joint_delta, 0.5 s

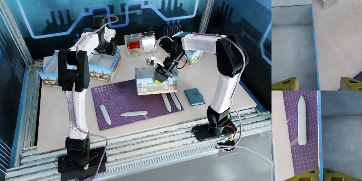R joints 22 95 72 -60 -39 -51, 252 -90 136, -16 62 -77, 94 -15 -31, 2. L joints -20 114 102 -39 8 8, 487 96 183, 53 -34 -78, -53 -85 1, 42. Camera -438 176 856, 67 -16 -73, -24 -97 -1

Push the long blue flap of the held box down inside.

R493507523620481781498 L510470475530477479501
